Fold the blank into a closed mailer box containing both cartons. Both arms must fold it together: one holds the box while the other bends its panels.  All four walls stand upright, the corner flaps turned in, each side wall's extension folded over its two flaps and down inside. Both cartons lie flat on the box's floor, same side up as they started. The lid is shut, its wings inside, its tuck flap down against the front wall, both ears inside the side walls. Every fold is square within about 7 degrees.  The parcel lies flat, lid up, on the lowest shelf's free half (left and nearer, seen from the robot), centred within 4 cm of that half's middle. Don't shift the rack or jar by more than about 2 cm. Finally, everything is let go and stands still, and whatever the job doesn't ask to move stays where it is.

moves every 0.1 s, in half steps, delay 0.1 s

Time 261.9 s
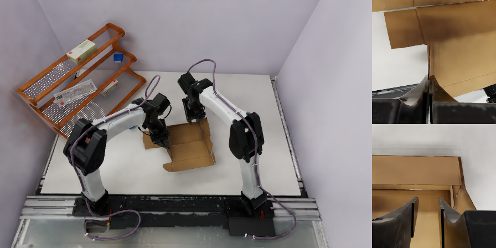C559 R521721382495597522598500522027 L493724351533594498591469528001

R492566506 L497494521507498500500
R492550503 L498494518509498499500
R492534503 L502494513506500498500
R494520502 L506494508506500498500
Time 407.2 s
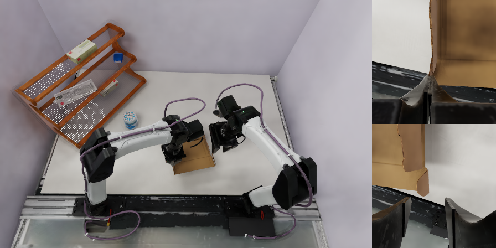C559 R544711342476596512595521525046 L498720331489599513597508523001

R497492499498504494500
R499494503498504494500
R498494501497504495500
R498492501497504495500
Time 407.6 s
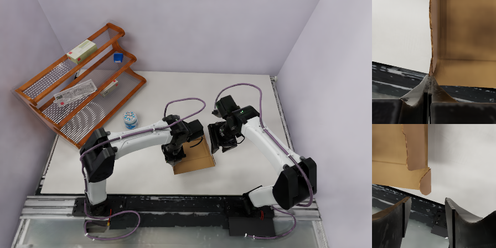C559 R544710342476596512595520525046 L498720331489599513597508523001

R498494501
R500496500
hold
hold
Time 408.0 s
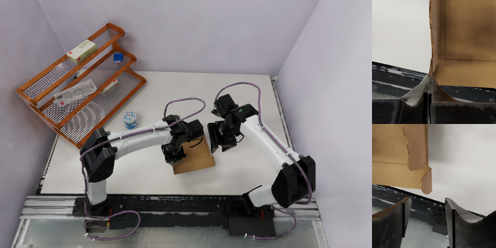C559 R544710342478597511595519523046 L498720331489599513597508523001

hold
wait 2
R497514499
R494528499
R497528499
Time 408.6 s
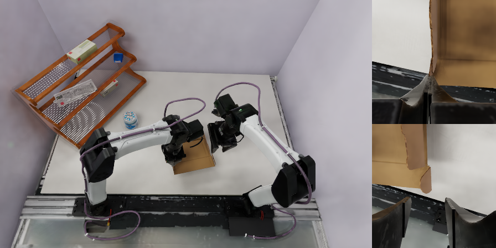C559 R544710342479597511596518523046 L498720331489599513597508523001

R496538498
R497540499
R496542501
R496532501
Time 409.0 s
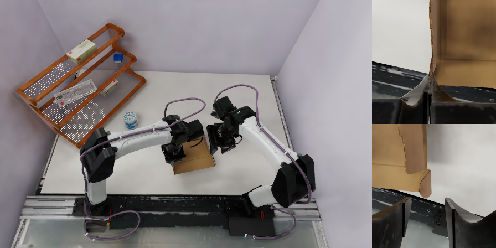C559 R543713341479597510596518523046 L498720331489599513597508523001

R497530502
R497530502
R497534499
R499534498
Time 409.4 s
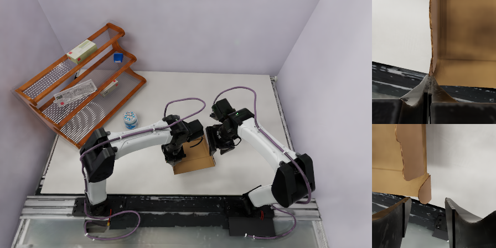C559 R543716341479597510595519523046 L498720331489599513597508523001

R497532499
R500528500
R500522500
R500518500
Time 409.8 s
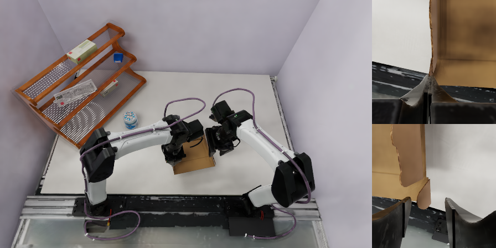C559 R542718341479597511595519523046 L498720331489599513597508523001

R501516497
R501516497500500500489
R501516497500500500489
R501514497500500500491
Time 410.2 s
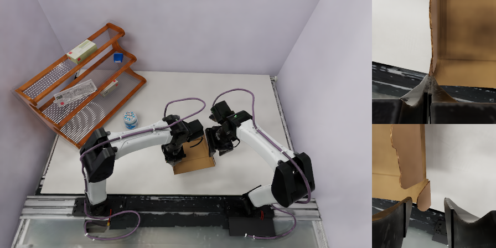C559 R542719341478597511595519523040 L498720331489599513597508523001

R500508500
hold
hold
R500500500500500500488
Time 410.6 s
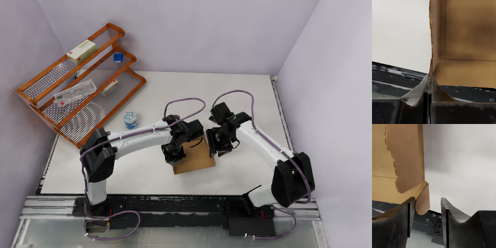C559 R542720341478597511595519523036 L498720331489599513597508523001

R502500499500500500488
R502500499500500500491
hold
hold
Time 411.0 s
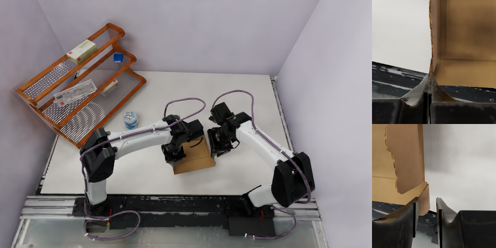C559 R542720341478597511595519523024 L498720331489599513597508523001

hold
R502498499500500500488
R502498499500500500488
R502498499500500500492
hold
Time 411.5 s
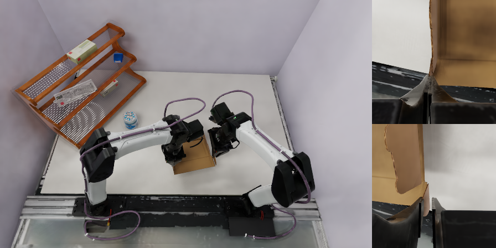C559 R542720341478597511595519523012 L498720331489599513597508523001

hold
hold
R502498499500500500488
R500498500500500500488
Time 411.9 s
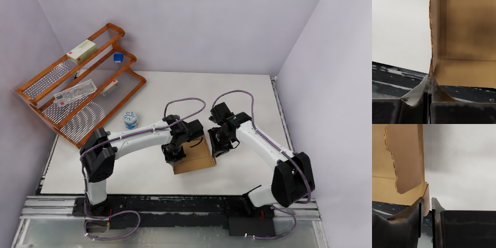C559 R542720341478597511595519523009 L498720331489599513597508523001

R500498500500500500494
hold
hold
hold
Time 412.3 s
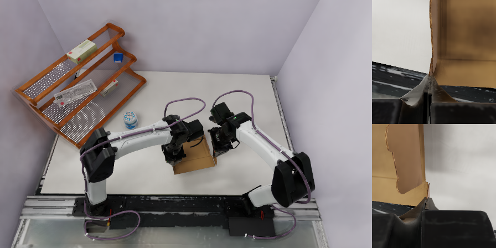C559 R542720341478597511596519523000 L498720331489599513597508523001

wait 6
L499500498500500500514
L499500498500500500512
L499500498500500500511
hold
hold
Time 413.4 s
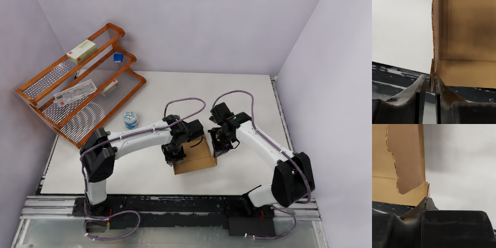C559 R542720341479597511596518523000 L498720331489599513597507523013

hold
L497500499500500500512
L497500499500500500512
L497500499500500500509
hold
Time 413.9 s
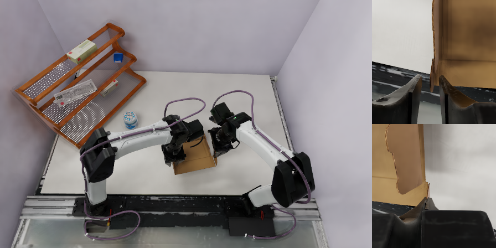C559 R543720341479597511596518523000 L498720331489599513597507523024

hold
hold
hold
hold
hold
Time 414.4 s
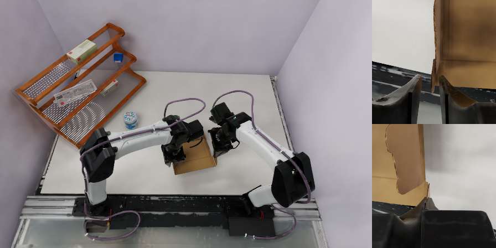C559 R542720341479597511596518523000 L498720331489599512597508523024

hold
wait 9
R500500500500500500514
R500500500500500500512
R500500500500500500511
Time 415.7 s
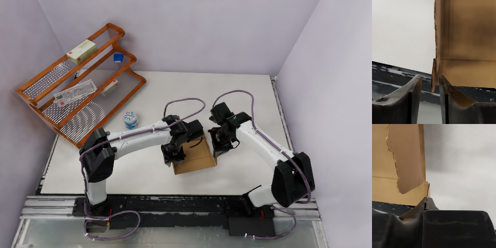C559 R542720341479597511596518523007 L498720331489599513597508523024

hold
hold
hold
R500500500500500500512
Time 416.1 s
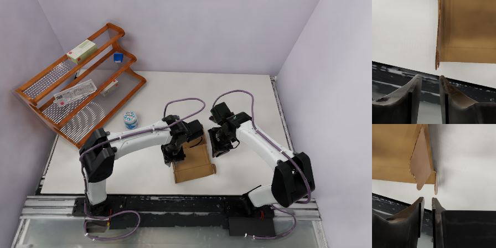C559 R542720341479597511596518523013 L498720331489599513597508523024

R500500500500500500512
R500500500500500500509
hold
hold
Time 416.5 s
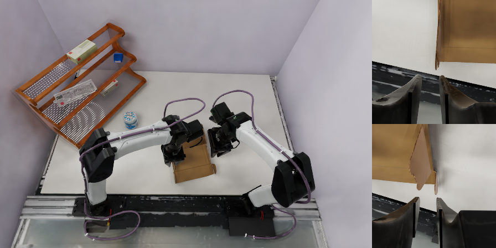C559 R542720341479597511596518523024 L498720331489599513597508523024

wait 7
R501504490514500496500 L502506489515500497500
R501508480527502490500 L502510477532502493500
R502512470537504487500 L501514468546500489500
R504520466539508483500 L511508469552500485500
R509524484527512487500 L519502492542494484500
